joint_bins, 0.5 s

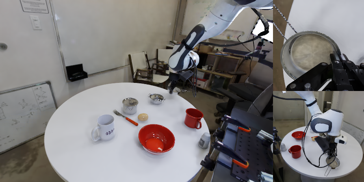R joints -31 52 2 -100 -8 154 -22, 566 -317 60, 1 -4 -100, 2 100 -4, 3. Camera 231 523 510, 55 -70 -47, -77 -64 6

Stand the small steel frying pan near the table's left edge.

152 92 139 91 117 127 120 1
